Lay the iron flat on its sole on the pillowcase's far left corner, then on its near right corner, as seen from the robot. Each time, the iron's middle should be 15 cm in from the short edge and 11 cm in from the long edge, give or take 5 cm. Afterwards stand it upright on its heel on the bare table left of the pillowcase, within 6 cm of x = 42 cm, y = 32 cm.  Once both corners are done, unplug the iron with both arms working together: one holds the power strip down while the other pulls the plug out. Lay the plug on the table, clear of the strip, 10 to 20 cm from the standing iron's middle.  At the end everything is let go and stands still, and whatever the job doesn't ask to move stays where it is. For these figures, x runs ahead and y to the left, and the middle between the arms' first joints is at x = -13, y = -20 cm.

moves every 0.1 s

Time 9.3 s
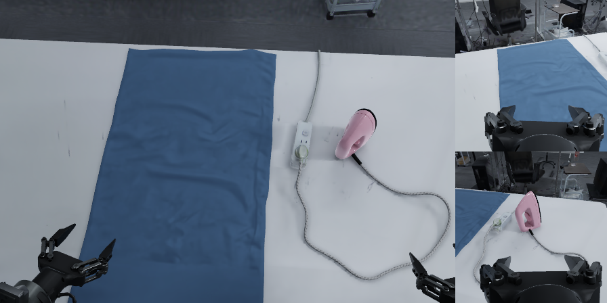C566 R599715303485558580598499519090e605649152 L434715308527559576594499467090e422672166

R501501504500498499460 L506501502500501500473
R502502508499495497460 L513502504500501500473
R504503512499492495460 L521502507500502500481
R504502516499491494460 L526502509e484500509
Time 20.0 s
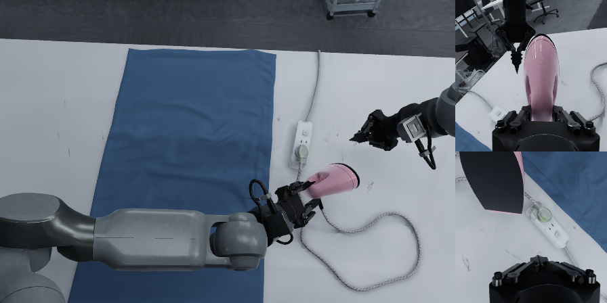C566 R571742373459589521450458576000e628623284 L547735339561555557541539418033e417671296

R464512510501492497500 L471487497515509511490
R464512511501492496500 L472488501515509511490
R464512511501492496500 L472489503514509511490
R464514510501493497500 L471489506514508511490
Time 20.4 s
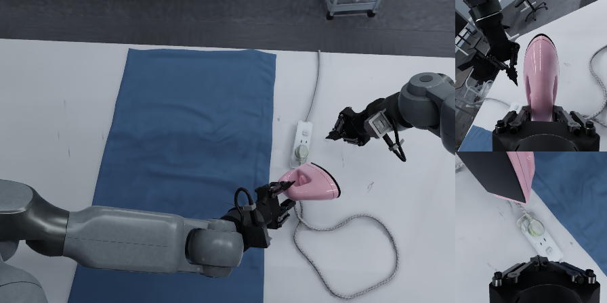C566 R558747377461590519440460569000e619626293 L534732339558554560522560424033e409659297

R465517510501493497500 L471489506514508512490e487465506
R471524508500495498500 L471490506514508512490e489464507
R475529507500497499500 L471489507515509512490
R487524503 L470491508514508513490
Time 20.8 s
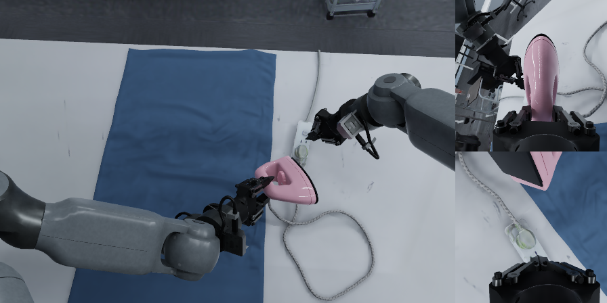C566 R548756379462591517435461566000e610631300 L521730341555554564501576435033e404647299

R494516500 L470492508513508513490
R500509502 L471490511514507513490
R500508501 L470491513514506514490
R500507500 L471493515513506515490
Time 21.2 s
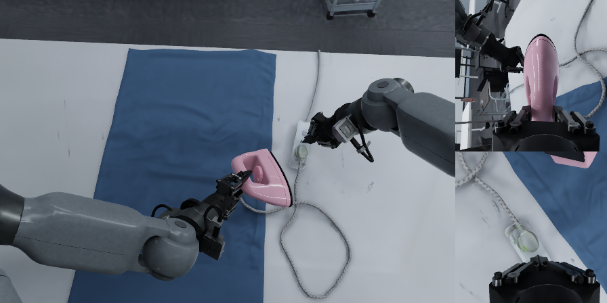C566 R547760380462591517435461566000e608634301 L509728344550554568478584449033e403635300

R500507499 L471493517512506515490e529443524
R501506498 L472492521513505516490
R502506497 L472492524513505517490
R503508494 L472495526511504517490
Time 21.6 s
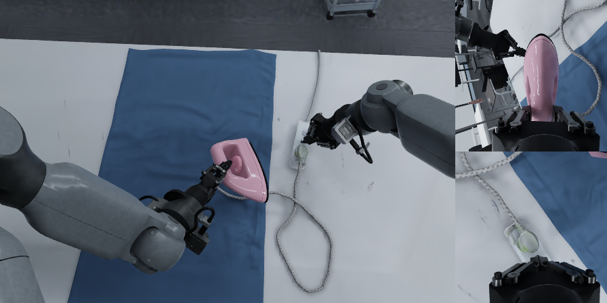C566 R547760380462591518436460565000e608635301 L497727351542555572457582463033e420613310

R504510492 L472496528510502517490e562458514
R504510492 L475495530510502517490e562465511
R504509492 L477495531509503517490
R504509492 L477497533507501516490
